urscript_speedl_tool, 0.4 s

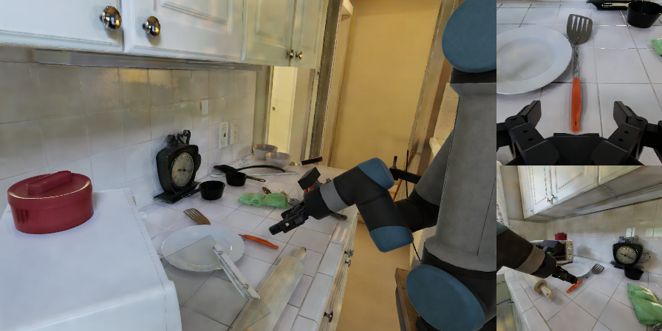R 104 392 729, -69 65 33, 43 0 90, 85. Camera 469, 2 31 95, 100 -6 0

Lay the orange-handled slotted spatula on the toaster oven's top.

speedl(in_tool([-0.003, -0.001, 0.030, 0.00, -0.01, 0.00]), a=5)
rq_move(114)
